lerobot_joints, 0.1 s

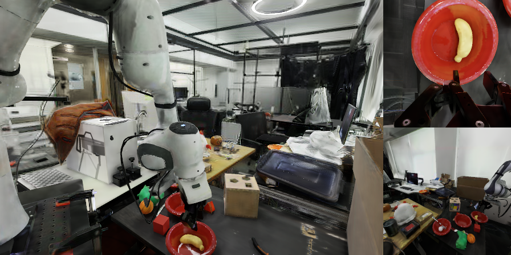R joints -37 40 20 -135 29 185 12, 486 -147 134, 23 11 -97, 88 41 25, 41. Camera 164 -563 564, 57 80 -21, 82 -58 1
{"j1.pos": -36.9, "j2.pos": 40.2, "j3.pos": 19.6, "j4.pos": -134.9, "j5.pos": 29.1, "j6.pos": 184.5, "j7.pos": 12.0, "grip.pos": 46}

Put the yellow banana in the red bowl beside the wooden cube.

{"j1.pos": -35.0, "j2.pos": 44.6, "j3.pos": 19.6, "j4.pos": -132.5, "j5.pos": 29.1, "j6.pos": 186.9, "j7.pos": 12.4, "grip.pos": 46}
